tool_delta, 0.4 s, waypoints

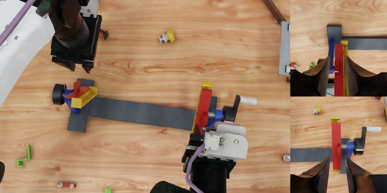R 112 596 81, 13 34 93, 99 -1 -13, 28. L -137 622 225, 1 99 11, 99 0 -15, 29. Camera 755, 0 97 24, 100 0 0

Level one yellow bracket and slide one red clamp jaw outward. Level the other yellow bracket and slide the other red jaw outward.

R486502525499499499499 L472497506501501499499
